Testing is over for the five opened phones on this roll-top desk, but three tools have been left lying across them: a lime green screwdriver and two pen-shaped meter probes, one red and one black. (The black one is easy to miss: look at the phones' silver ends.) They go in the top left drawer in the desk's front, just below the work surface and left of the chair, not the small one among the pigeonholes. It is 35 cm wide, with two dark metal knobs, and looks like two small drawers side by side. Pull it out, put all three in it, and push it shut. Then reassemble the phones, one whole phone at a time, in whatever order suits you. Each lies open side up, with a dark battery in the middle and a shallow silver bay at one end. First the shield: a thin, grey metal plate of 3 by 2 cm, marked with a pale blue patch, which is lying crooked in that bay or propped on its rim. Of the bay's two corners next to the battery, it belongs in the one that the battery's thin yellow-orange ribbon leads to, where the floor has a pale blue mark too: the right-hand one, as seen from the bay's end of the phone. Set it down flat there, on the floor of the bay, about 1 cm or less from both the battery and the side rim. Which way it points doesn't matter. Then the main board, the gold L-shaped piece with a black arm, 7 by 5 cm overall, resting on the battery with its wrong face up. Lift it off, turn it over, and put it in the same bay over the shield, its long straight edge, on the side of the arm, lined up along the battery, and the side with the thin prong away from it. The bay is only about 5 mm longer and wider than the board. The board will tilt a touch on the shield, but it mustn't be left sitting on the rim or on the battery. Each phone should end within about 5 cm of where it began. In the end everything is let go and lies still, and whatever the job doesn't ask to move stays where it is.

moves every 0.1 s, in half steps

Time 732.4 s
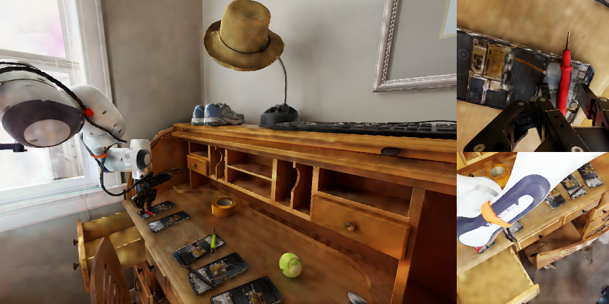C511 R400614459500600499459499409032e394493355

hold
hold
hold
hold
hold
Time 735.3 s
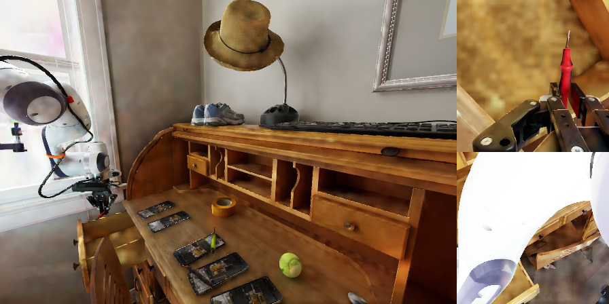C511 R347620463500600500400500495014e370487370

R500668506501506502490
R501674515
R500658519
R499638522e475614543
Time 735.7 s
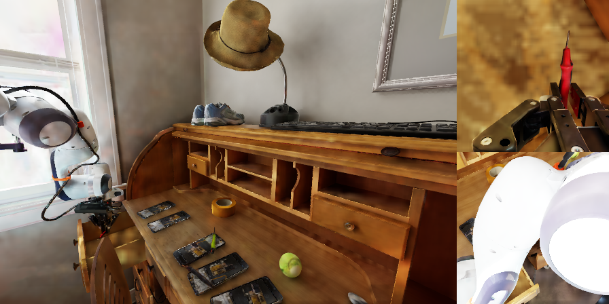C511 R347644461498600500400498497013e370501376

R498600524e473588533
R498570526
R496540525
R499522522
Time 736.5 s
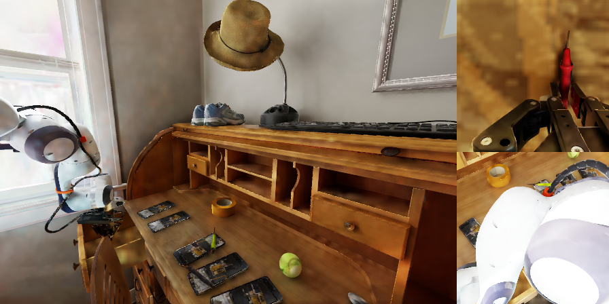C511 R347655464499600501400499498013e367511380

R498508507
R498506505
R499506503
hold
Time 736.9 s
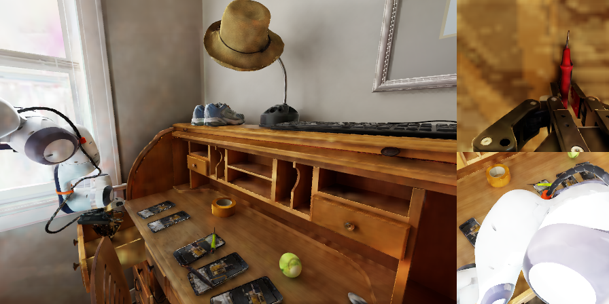C511 R347656465500600501400500497013e367512380

hold
hold
hold
hold
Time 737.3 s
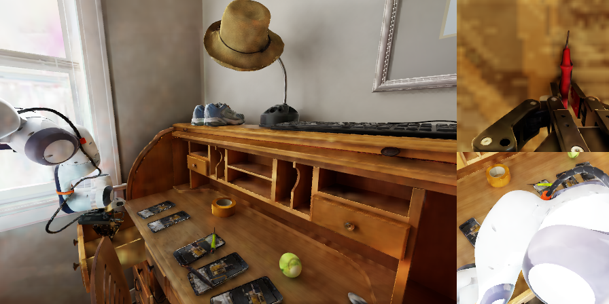C511 R347656465499600501400499497013e367512380

hold
hold
hold
R499498498497500499519
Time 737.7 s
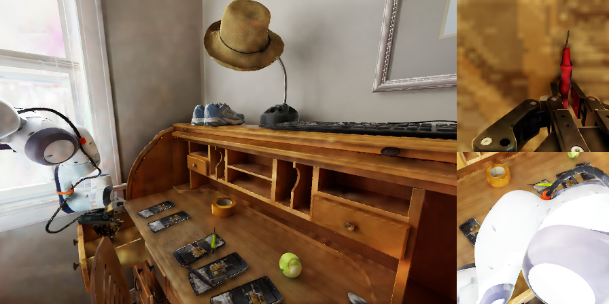C511 R347656465499600501400499497013e367512380

R499498498497500499519
R499492498500500500519
R498486501500500500511
R498460501
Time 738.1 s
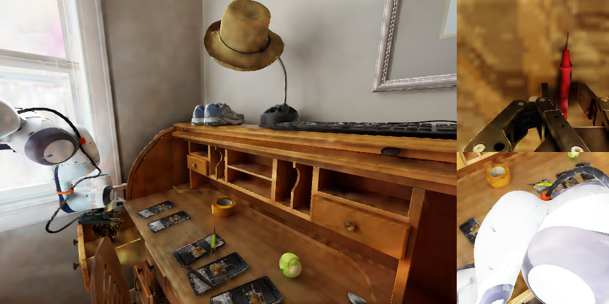C511 R347656464500600500400500497032e366512380

R498436501
R500394500
R500360494
R501328485
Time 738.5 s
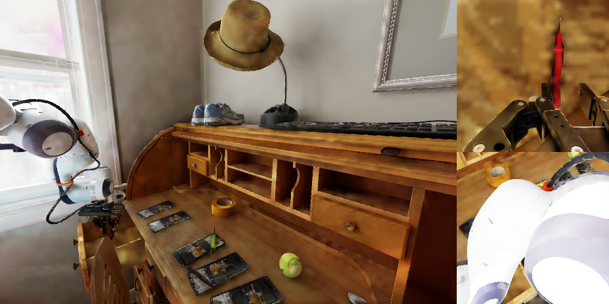C511 R346645468500600501400500498033e367505379

R504312475
R510308467
R513312459
R538342444
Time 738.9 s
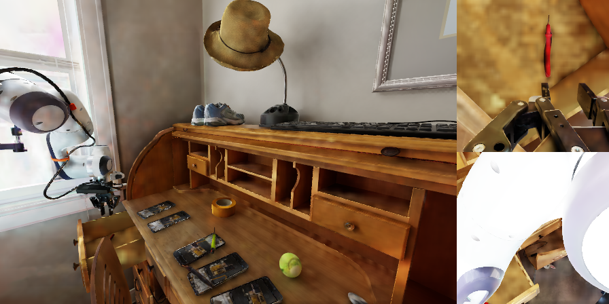C511 R347619469499600501400499498033e368488372

R558368431e507376417
R596410411e519394415
R623440398
R641462387
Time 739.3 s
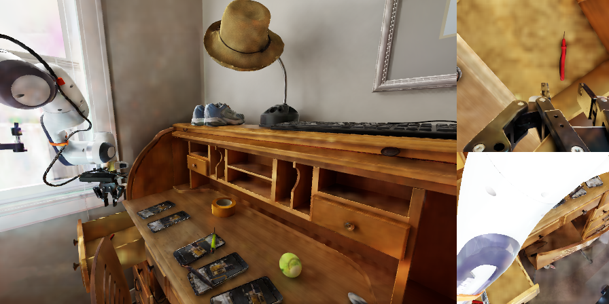C511 R360606460499600499400499497033e371475362

R647472387
R644474390504502501500
R641472393
R638470397
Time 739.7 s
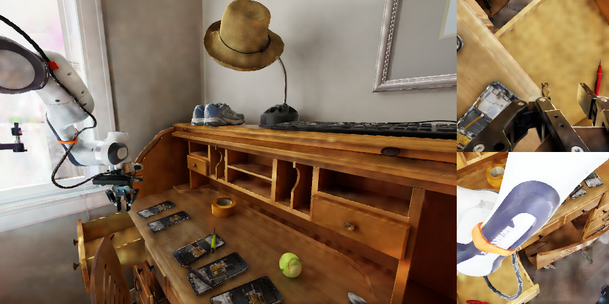C511 R384604445499600498400499499033e378470352

R634470400
R635472408e512460432
R638476416e513468440
R645482424505498496500
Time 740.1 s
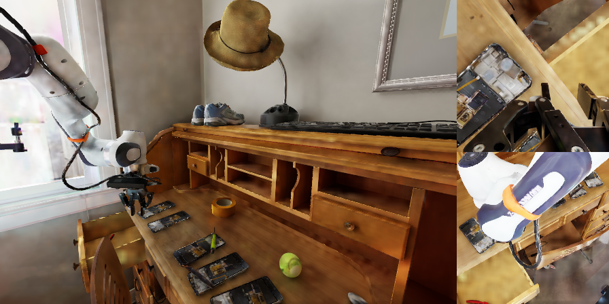C511 R403603434498600498400498499033e383466343

R652488432505500496500
R657492439505500496500
R661494446
R661500452
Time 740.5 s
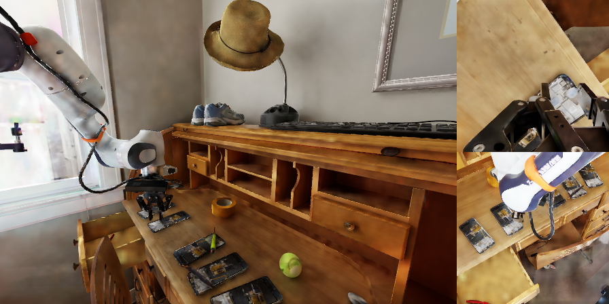C511 R430601422500600499400500499033e388467337

R662506454
R663512456
R665514457
R668516458
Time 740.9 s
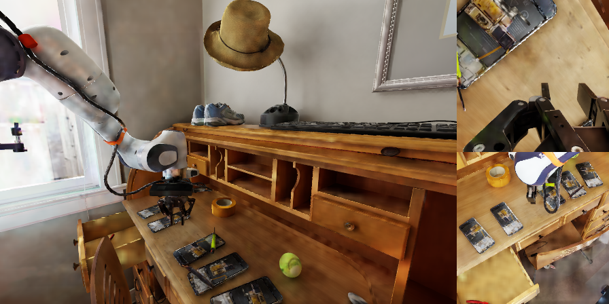C511 R451601414500600499400500499033e394471333

R670516459
R659516463
R648516467e550580504
R614514479e538568506
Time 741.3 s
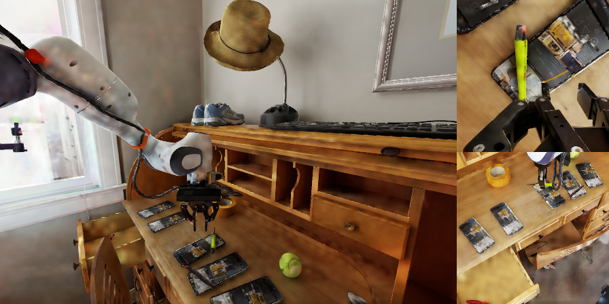C511 R476602406500600499400500499033e402481331

R587512489
R552510499
R531508504
R518506504
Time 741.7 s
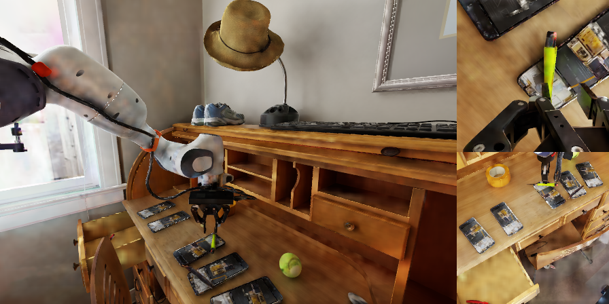C511 R483603405499600500400499498033e405486332

R511504502
R510504499
R511504496
R511504496
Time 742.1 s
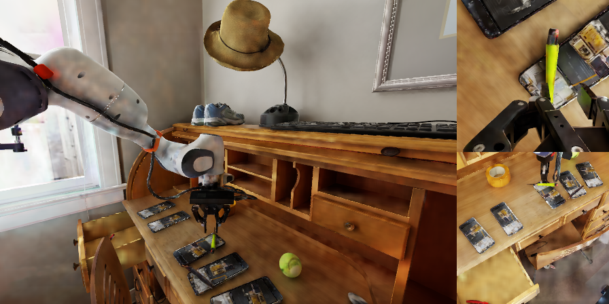C511 R483603405499600500400499499033e405487332

R508504497
R504502499
hold
hold
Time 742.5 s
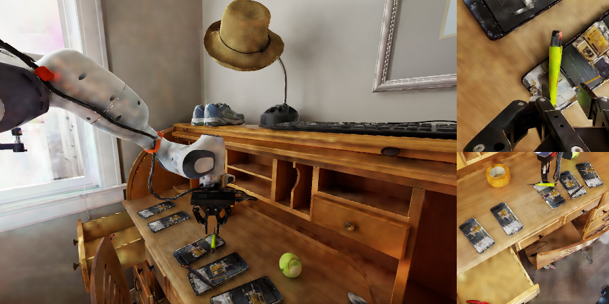C511 R484604405499600500400499499033e405488332

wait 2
R502506499
R504516499
R506530498
R508544497
R508548499
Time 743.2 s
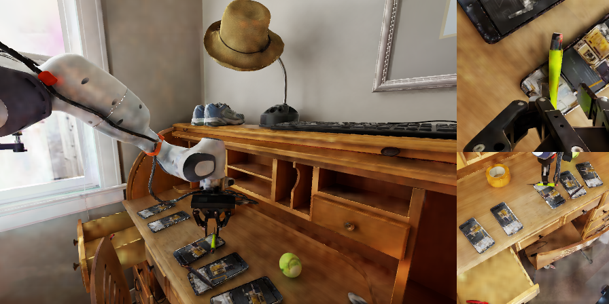C511 R484607404498600500400498499033e406489333

R510548503
R511538507
R513528506
R513516506
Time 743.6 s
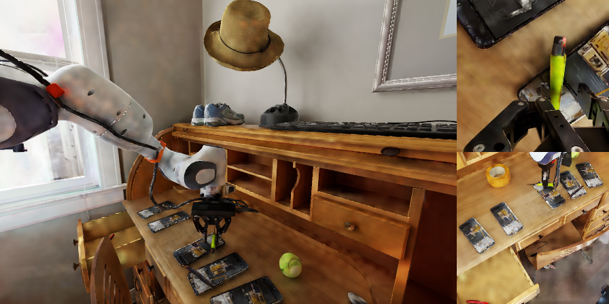C511 R484613404497600499400497499033e407493333

R512508504502498495500
R512502504502498495500
R512502504502498495500
R510502503
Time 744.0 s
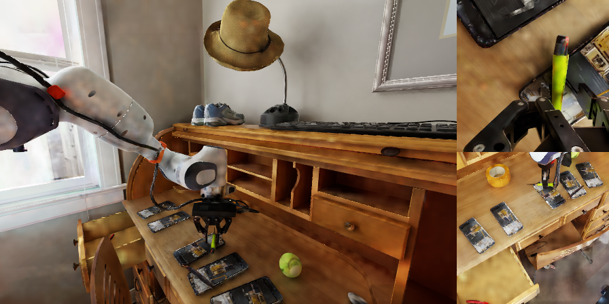C511 R484613405497600500400497499033e407493334

R510504503
R507504502
R506504500
R504502499
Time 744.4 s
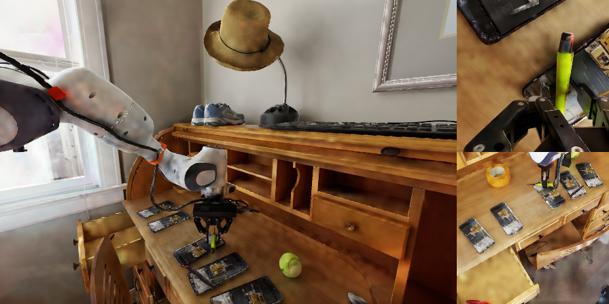C511 R485613405499600501400499498033e407494334

hold
hold
hold
hold
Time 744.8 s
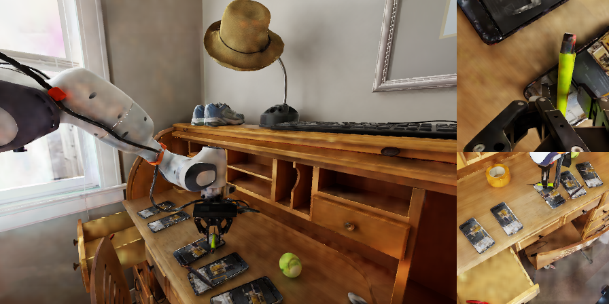C511 R485614405499600501400499498033e408494334

hold
hold
hold
hold
R496498501500500500468
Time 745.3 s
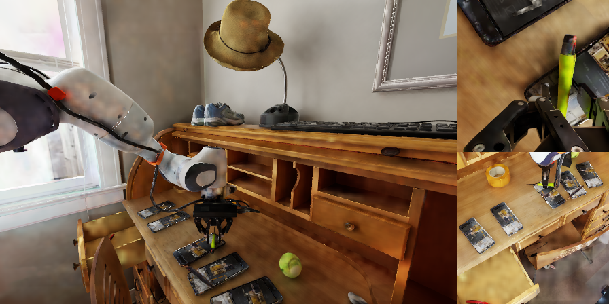C511 R486614405499600501400499498031e408494333

R496498501500500500468
R496498501500500500471
R496498501500502500479
R497498499500502500487
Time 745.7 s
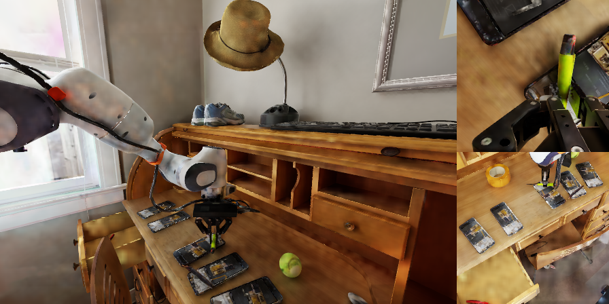C511 R485613405499600501400499498014e408494333

R497498499500502500487
R497498499500500500487
hold
R497492499
R499486498
R497468497
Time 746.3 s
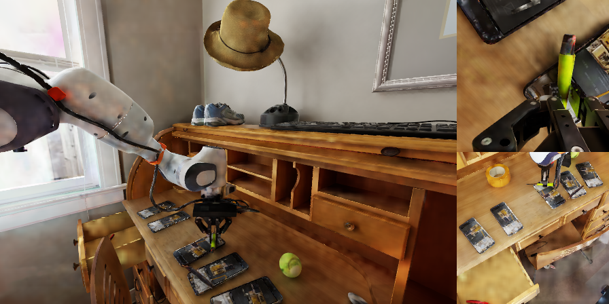C511 R485613405499600501400499498014e408494333

R495450498
R470440504
R445434507
R400446518
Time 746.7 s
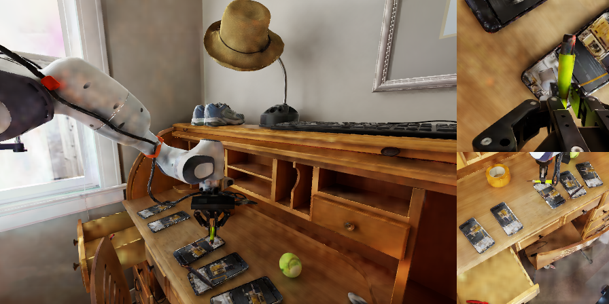C511 R483607408500600502400500498014e406489333

R367458525
R341472530
R329480532
R324482530
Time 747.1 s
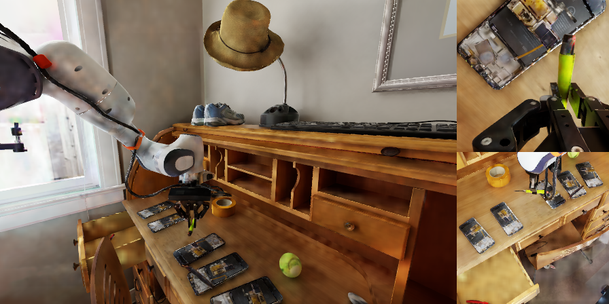C511 R461604416498600503400498498014e399479334

R326482529
R332480527494500496490
R336478528494500496490
R340476528496500495490
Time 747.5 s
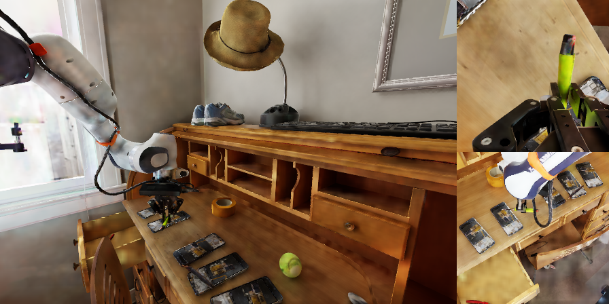C511 R434603424497600501400497497013e391471337

R344476531e419442528
R346478533e420448530
R345480535
R346482539
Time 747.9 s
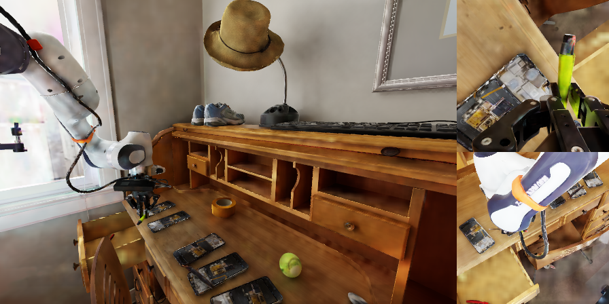C511 R409603431498600501400498496013e382465342

R349486542
R351490546
R352494550
R353496552
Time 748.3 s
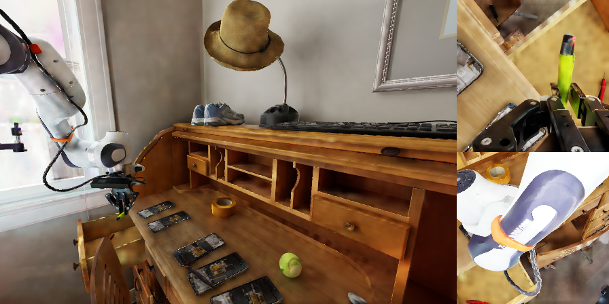C511 R384603438498600500400498497013e374464348

R354498555
R370514552
R384532551
R421574540
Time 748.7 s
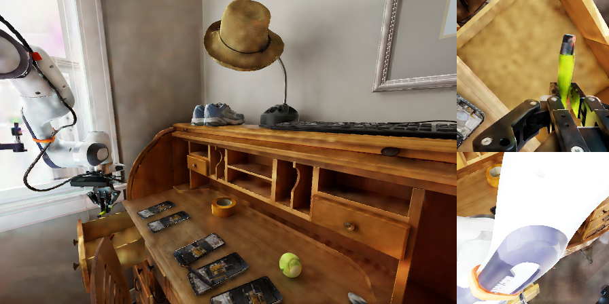C511 R361605444499600500400499496013e368465355

R453610536
R487650530
R505674528
R514686527e502634597
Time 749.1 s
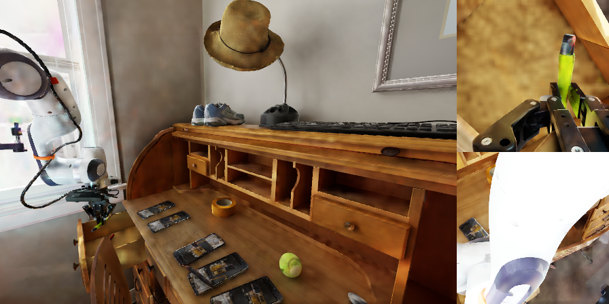C511 R355620445499600500400499497013e367473363

R514690527e494642593
R514670527
R512650530
R515612531
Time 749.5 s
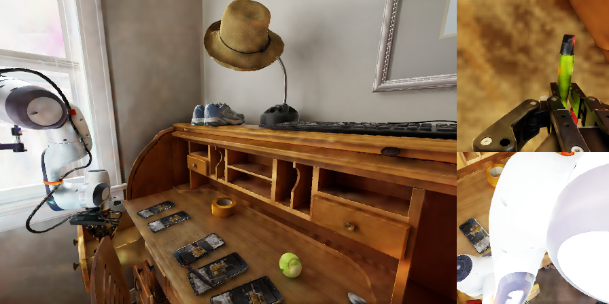C511 R355647445497600500400497498014e368492374

R517582530
R519550529502500493490
R519532525502500493490
R518518521500498494490
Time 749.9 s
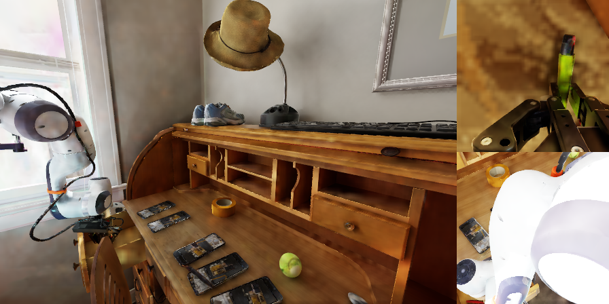C511 R355654446497600500400497498014e368499377

R517512517500498494490
R516512516500498494490
R515512514500498494490
R515512512
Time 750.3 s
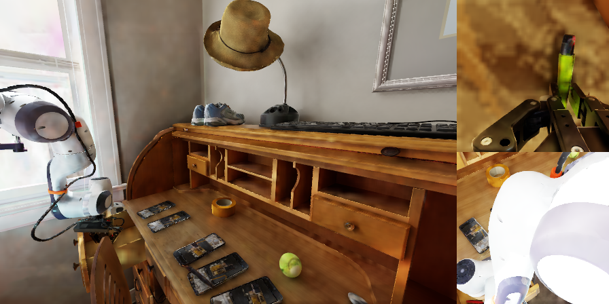C511 R356655447498600501400498497014e367500377

R514512510
R508508506
R505504502
hold
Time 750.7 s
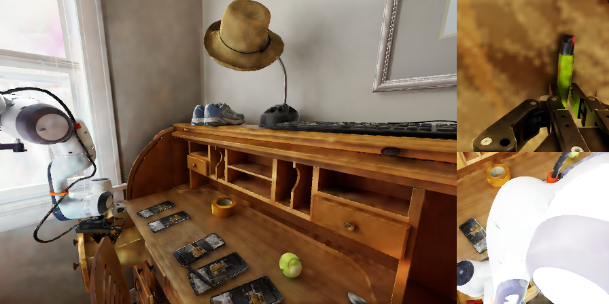C511 R357656449499600501400500497014e366501378

hold
R502498495
R501498496
R501498496
R501498496
R501498496
R501498496
R501498496
R501498496
R501498496498500501519
